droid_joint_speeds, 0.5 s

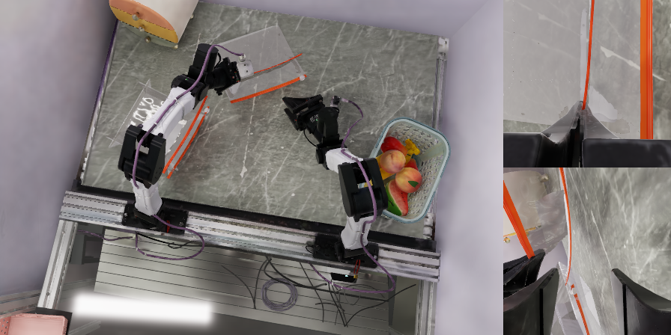R joints 21 113 48 42 -14 83, 428 -55 67, 74 55 -39, -30 -25 -92, 51. L joints -14 110 80 -16 26 40, 471 128 107, 50 -58 -64, -84 -50 -20, 2. Camera -52 -11 1371, 19 3 -98, 17 -99 0

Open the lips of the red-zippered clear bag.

[0.14, 0.07, -0.06, 0.27, 0.24, 0.10, 0.44, 0.00, 0.01, 0.03, -0.03, 0.02, 0.01, 1.00]
